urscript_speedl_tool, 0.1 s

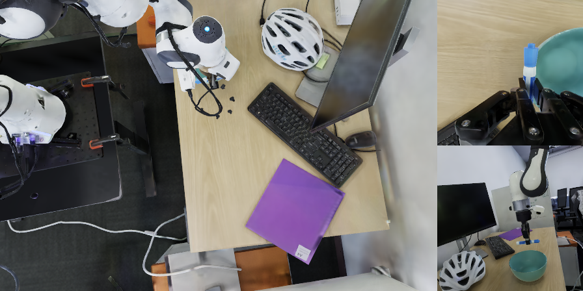R -26 1019 392, -1 100 3, -22 -3 98, 16. Camera 1136, 0 99 15, 100 0 0

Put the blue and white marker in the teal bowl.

speedl(in_tool([-0.007, 0.195, 0.022, 0.00, 0.00, 0.00]), a=5)
rq_move(255)
